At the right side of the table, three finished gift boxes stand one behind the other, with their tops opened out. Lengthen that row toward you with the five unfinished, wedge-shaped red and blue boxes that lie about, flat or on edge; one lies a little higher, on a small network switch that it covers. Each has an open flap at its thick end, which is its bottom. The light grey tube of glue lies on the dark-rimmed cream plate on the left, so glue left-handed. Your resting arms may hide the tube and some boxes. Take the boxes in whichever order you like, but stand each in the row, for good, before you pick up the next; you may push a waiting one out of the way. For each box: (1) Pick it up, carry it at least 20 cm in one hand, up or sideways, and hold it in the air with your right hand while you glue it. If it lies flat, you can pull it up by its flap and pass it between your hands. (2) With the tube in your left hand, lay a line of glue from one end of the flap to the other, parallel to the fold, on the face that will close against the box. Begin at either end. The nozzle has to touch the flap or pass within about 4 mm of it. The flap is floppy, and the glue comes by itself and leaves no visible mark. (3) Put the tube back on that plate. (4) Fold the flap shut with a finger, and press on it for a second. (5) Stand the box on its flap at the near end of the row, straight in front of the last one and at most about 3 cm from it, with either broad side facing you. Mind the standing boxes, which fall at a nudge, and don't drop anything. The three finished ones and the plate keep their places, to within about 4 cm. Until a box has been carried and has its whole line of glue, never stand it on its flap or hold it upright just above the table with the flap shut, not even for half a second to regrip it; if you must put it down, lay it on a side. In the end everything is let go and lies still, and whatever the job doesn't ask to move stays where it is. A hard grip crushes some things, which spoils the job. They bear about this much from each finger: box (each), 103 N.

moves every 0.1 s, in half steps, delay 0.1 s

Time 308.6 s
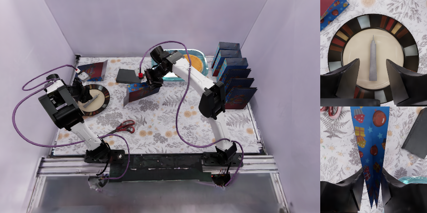C561 R487697391437577492470485594029 L401719393547567558578500437055

L496512505502500503491
L495526510503502505491
L496546509503504505485
L496560512503504505491
L496564509502504503494
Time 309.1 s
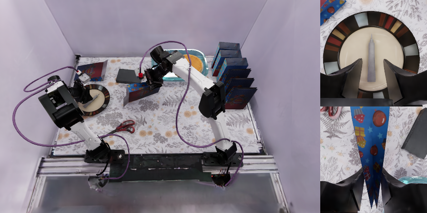C561 R487697391437577492470485594029 L402724392548567557577499436039

L498558508502502503500
L496534512503502505500
L492514514506502506500
L492502517506502506500
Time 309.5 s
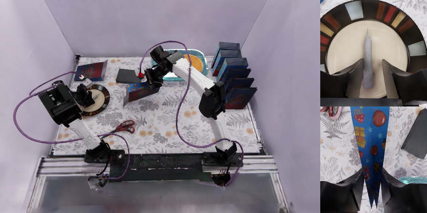C561 R487697391437577492470485594029 L402731392549568555577497436038

L492502514506502506500
L494502513503502505500
L496502512
L496502509502502503462
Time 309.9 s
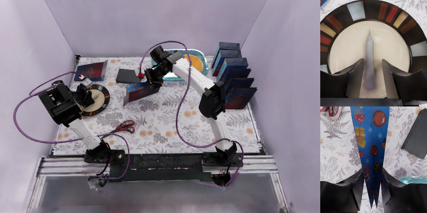C561 R487697391437577492470485594029 L402731392548567556577498436038

L496500509502502503462
L495498508502500503474
L497498507501500502484
L496498505501500502484
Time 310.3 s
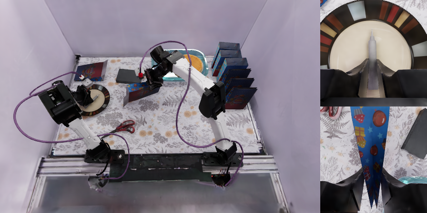C561 R487697391437577492470485594029 L402731393548567556577499436017

L498498504501500502484
L502480496497500499490
L509464488493500497490
L515430486495506496490
L522400482498510497490
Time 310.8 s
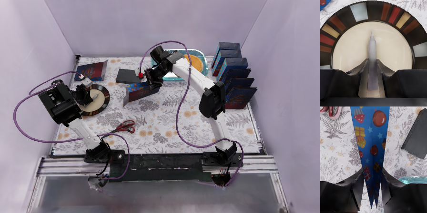C561 R487697391437577492470485594029 L401730393549567556576498436017

L547382466504524500490
L577376450507536500490
L605388430506544499490
L620398421504548495490
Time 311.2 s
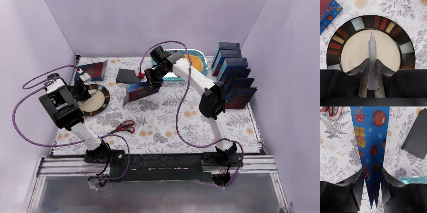C561 R487697391437577492470485594029 L405716391551568553570503428017

L621402418504550495490
L619400419505550497490
L620398424509548499490
L621398425509548499490
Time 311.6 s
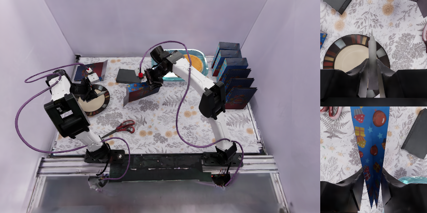C561 R487697391437577492470485594029 L422701381562568540547509412017

L617408430509544499490
L608416436508538498490
L581442448504526495490
L556462458500516493490
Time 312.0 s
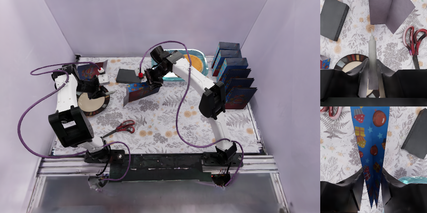C561 R487697391437577492470485594029 L436691376567568531528516405017

L536476471499508494490
L530482477497506495490
L531482478499504494490
L530480479499504494490
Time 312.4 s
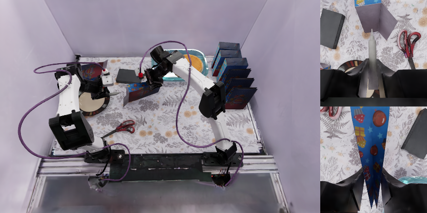C561 R487697391437577492470485594029 L441688373569567527521517404017

L521482480
L515484482497498495490
L513486483496498493490
L511486484496498493490
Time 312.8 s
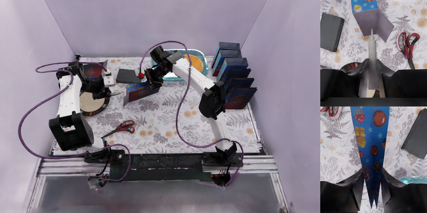C561 R487697391437577492470485594029 L442688373569567527520518404017

L511486484497498495490
L512486485497498495490
L509488488
L507494493
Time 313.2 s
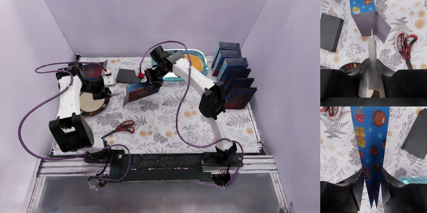C561 R487697391437577492470485594029 L443686371570567527521517404017

hold
hold
hold
hold
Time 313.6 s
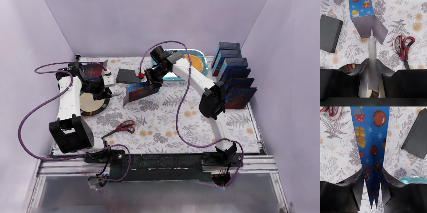C561 R487697391437577492470485594029 L444686371570566527522516404017

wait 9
L501500494
L503498489503500501490
L507498484506502501490
L509498480
L511500479
L510500482503502501490
L508504486
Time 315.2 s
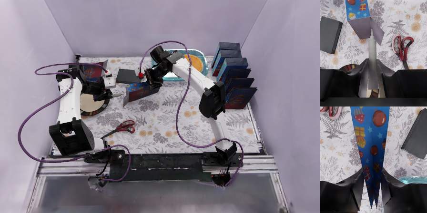C561 R487697391437577492470485594029 L445685369570566527521517404017

L506504487500502500490
L505504490
L504504491
L502514492494500499490
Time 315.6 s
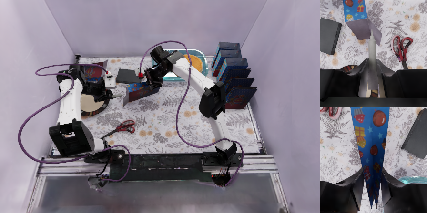C561 R487697391437577492470485594029 L446685368570566526520518404017

L499526494489500497490
L498538492483498496490
L497548495478498495490
L496550493475498494490
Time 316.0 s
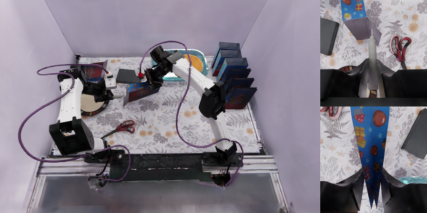C561 R487697391437577492470485594029 L446689368571566522520512403017

L495548496477498493490
L495548496477498493490
L496548493475498494490
L494546494477498493490
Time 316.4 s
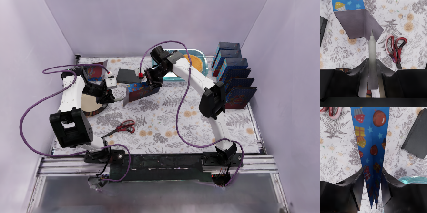C561 R487697391437577492470485594029 L446694368573566516520501402017

L494546494477496493490
L493546493477496493490
L491546494475496494490
L491546496475496494490
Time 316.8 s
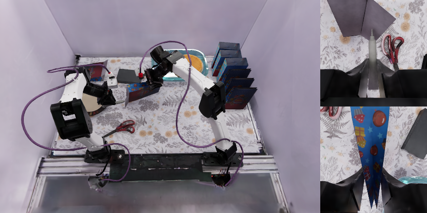C561 R487697391437577492470485594029 L446701368575566508520489403017

L491546496475496494490
L491544496478496495490
L488540496478494495490
L490528495483494496490
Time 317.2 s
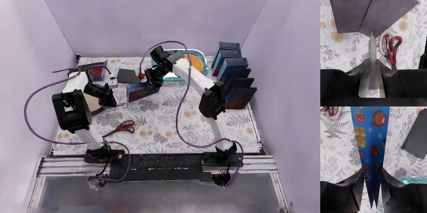C561 R487697391437577492470485594029 L446708369577564500520476405017

L490526495485494495490
L490522495486496497490
L491522494486496497490
L492518495488496496490
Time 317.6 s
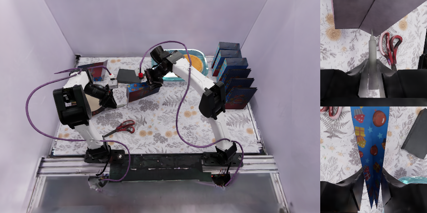C561 R487697391437577492470485594029 L445712369578562497520470407017

L491514496489496497490
L491514496489496497490
L490514499489496497490
L490514499489496497490
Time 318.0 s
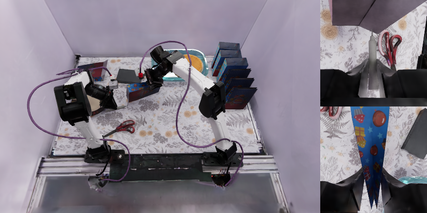C561 R487697391437577492470485594029 L445715369579561494520465408017

L491506501494496499490
L491500501
L491496501
L490494499
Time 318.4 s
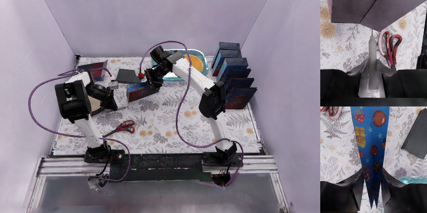C561 R487697391437577492470485594029 L445717369579560492520462409017

L490494499
L490494499
L493494500
L496494498
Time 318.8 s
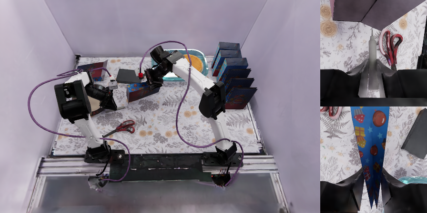C561 R487697391437577492470485594029 L444717369580560493521463410017

L500496496
L501496494
L501496494
L501496494
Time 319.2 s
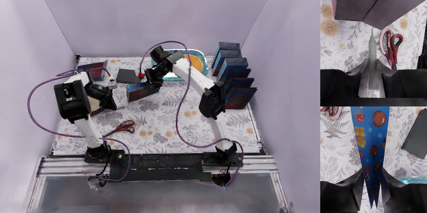C561 R487697391437577492470485594029 L444716369580560494521463410017

L501498497
hold
hold
hold
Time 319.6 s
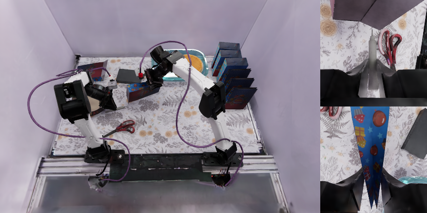C561 R487697391437577492470485594029 L444716369580560493521462410017

L504498502500502500490
L508498502501506502490
L508494502503506501490
L510494501504506502490
L511486498507506503490
L512478497512506504490
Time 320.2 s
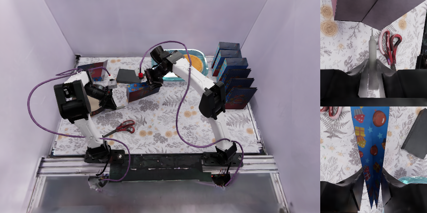C561 R487697391437577492470484594029 L444715369580560493521462410017

L513468494518506506490
L515462493520506506490
L514462489519506505490
L515466486519506505490
